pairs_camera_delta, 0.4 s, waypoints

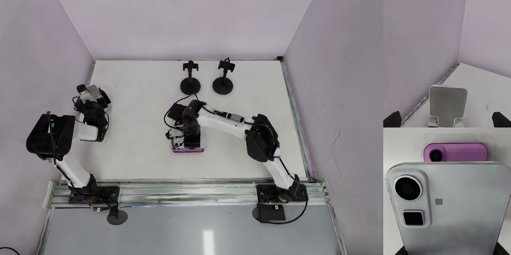R 2 59 946, -1 48 88, 0 -88 48, 71. L -476 -155 990, -47 -73 50, 88 -45 17, 95. Camera 948, -1 -45 -89

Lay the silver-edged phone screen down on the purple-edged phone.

R: position x=+1 y=-1 z=+5 rotation rx=+0.9 ry=+1.1 rz=-0.6 grip=-41 | L: position x=+3 y=+17 z=+28 rotation rx=-5.6 ry=+0.5 rz=+1.6 grip=+1
